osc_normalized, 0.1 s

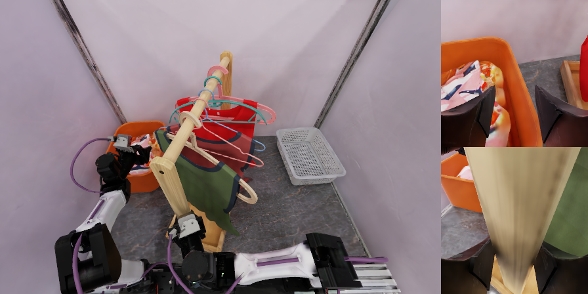R 156 141 264, 94 35 -1, 35 -94 1, 45. L 458 359 267, 98 -20 0, -20 -98 1, 51. Camera -64 17 848, 66 0 -75, -2 -100 -2

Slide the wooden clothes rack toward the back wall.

[-0.005, 0.001, 0.000, 0.000, 0.000, 0.000, 0.01, 0.000, 0.000, 0.000, 0.000, 0.000, 0.000, -0.21]
